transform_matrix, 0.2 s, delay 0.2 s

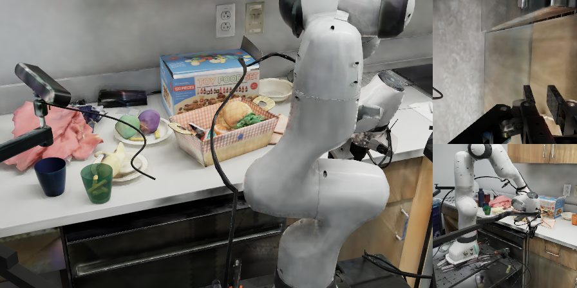R 373 -243 202, 30 17 -94, 94 10 32, 20. Camera -766 389 1016, 84 -23 -49, -26 -97 0
matrix: -0.149 0.943 0.297 0.373 0.980 0.102 0.169 -0.243 0.129 0.317 -0.940 0.202; gripper: 0.020

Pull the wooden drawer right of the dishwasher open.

matrix: -0.094 0.945 0.312 0.369 0.995 0.097 0.008 -0.294 -0.023 0.311 -0.950 0.153; gripper: 0.021
